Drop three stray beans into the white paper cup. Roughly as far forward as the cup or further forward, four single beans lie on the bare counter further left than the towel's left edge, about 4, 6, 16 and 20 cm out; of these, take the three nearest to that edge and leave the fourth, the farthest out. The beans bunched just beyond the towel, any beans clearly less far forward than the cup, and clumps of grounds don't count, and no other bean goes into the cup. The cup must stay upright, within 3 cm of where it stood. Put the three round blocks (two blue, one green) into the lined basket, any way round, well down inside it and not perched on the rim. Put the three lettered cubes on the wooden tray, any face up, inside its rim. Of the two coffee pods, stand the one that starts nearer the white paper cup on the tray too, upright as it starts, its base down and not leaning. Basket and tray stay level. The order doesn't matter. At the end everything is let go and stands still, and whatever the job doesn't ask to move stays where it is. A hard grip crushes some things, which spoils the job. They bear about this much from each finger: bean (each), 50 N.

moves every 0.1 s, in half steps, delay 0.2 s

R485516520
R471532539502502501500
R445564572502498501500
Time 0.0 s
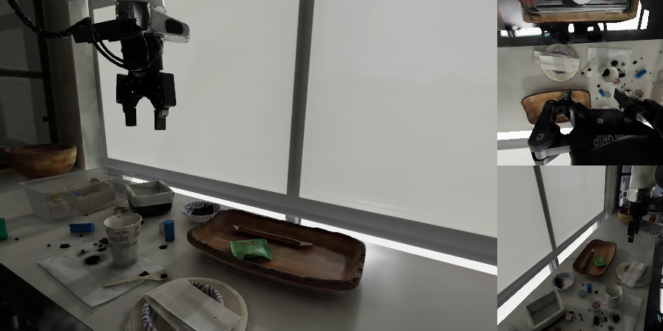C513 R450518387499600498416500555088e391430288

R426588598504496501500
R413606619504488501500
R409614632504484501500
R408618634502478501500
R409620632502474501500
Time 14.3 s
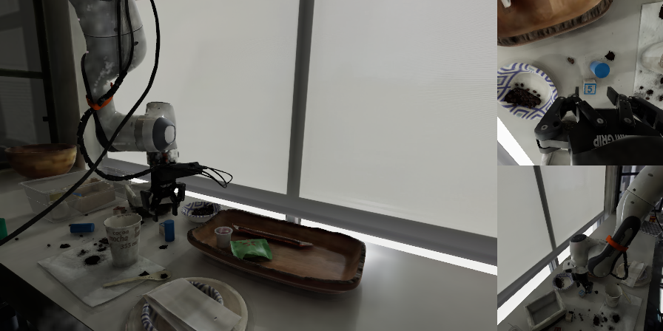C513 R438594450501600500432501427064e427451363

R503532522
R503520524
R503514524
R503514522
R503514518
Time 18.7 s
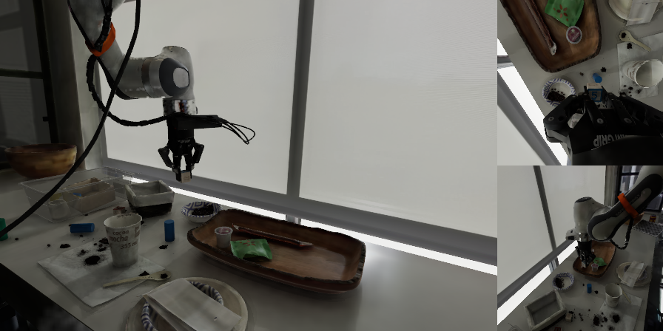C513 R458557442504600501425504434029e422436343

R660516430504504506490
R660518434504504506490
R661522437504504506490
R663526438504504508490
R665528438503504509490
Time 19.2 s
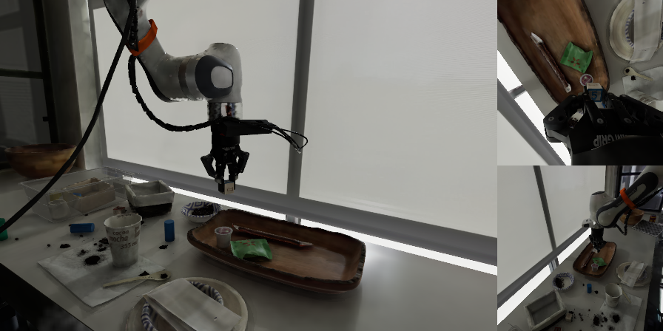C513 R491559422504600500420503440029e428435338

R669530439503504509490
R671530440501504509490
R672538443501502509490
R671546446501502509490
R661580458504500508490
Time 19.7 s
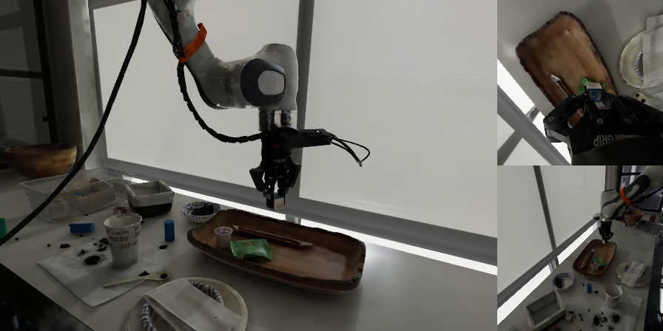C513 R522562404504600500416503446029e440440337

R653612470504500506490
R613648488504496506490
R583670504504494506490
R550656521505494504490
R533634528505494504490
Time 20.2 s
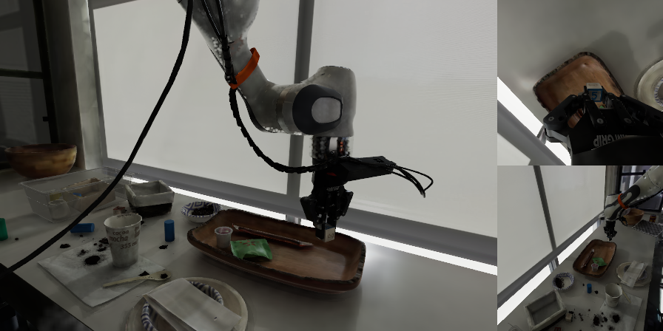C513 R548576391504600499413503450029e455452339

R524594529506494502490
R521562526506494502490
R513536525506494502490
R507522523503494503490
R505514523503494503525
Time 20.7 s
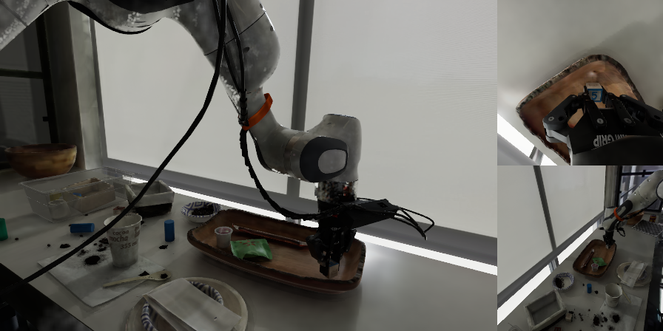C513 R551596392503600499413502450029e464465343

R504514520503494503525
R505514518503494503525
R505516516503494503517
R505516516503494503509
R505516516503494503500
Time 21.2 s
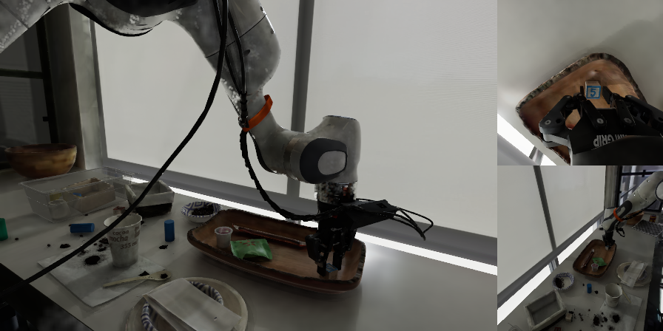C513 R551596392503600499413502450054e464466343

R503514516503494503500
R502512513
R501508509
R501502504
hold
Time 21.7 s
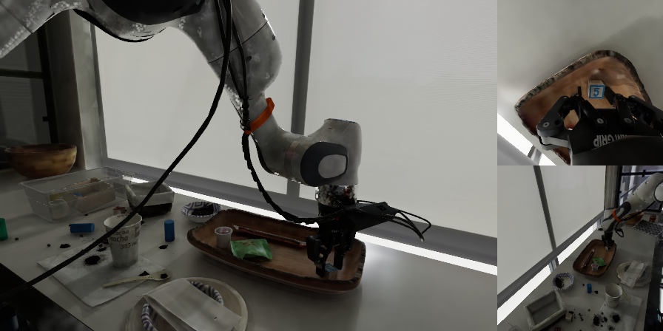C513 R552598394502600500415502448054e465467344

R497496497
R495496496
R495496496
R495496496
R497496497
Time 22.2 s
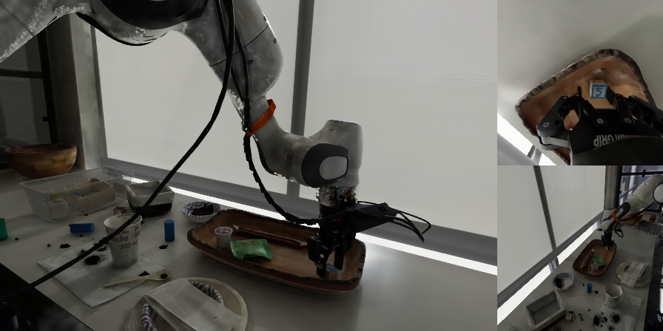C513 R552599395502600501415502447054e465468344

R497496497
R499496497
R499496497
R499496497
R499496497
R499496497
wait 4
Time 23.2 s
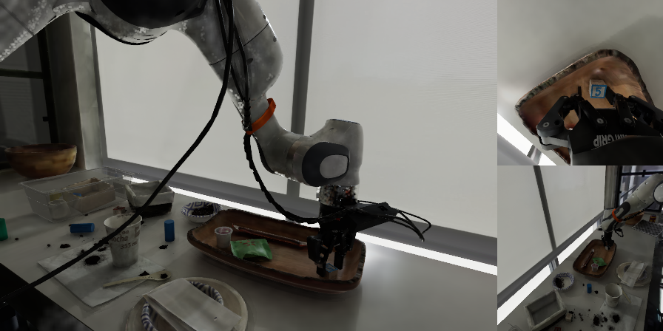C513 R552598395502600500415502447054e465467344

R496502499
R489480496499502502500
R484460493499502504500
R457420503
R433390512
R396392536501502498500
R366406551502502494500
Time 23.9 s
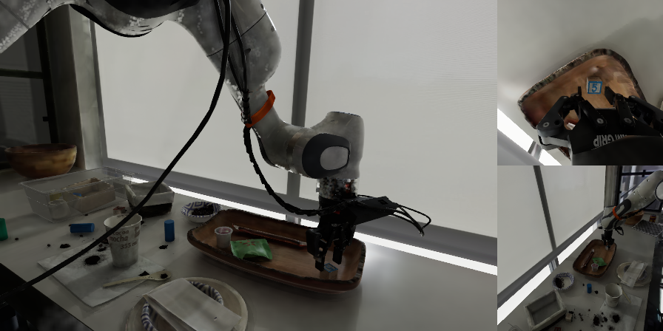C513 R550592395500600500415500447054e463464343

R335444560499504496500
R322476562497504495500
R322498562498504493500
R329508560500504494500
R338510559501506492510
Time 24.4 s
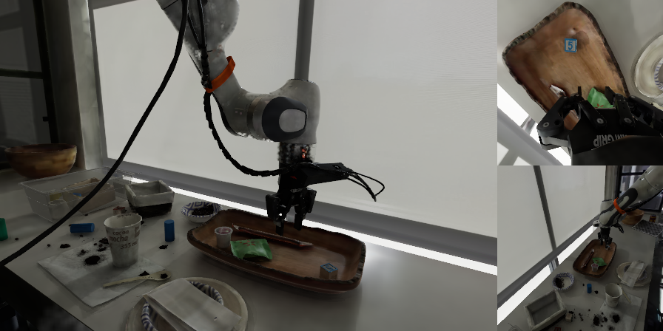C513 R524579407498600501416499446054e449449343

R342508558501506492510
R346504559501506492507
R347502564501506492500
R348502566501506490500
R349504569501504490500
